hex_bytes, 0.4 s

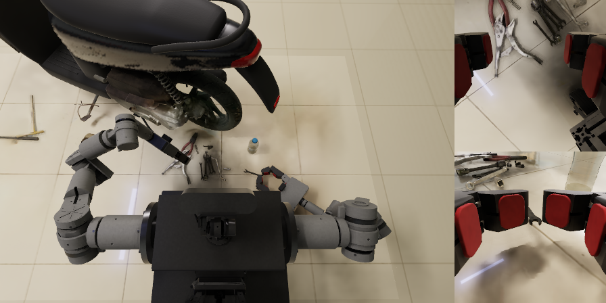R 202 1378 380, -73 31 61, 64 -2 77, 2. L -243 1146 420, 20 98 9, 78 -11 -61, 106. Camera 1425, 1 93 36, 100 -1 0

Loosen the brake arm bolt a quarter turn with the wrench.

8307EA81E86E7F37C7FFF8788E989C7C38328E9000
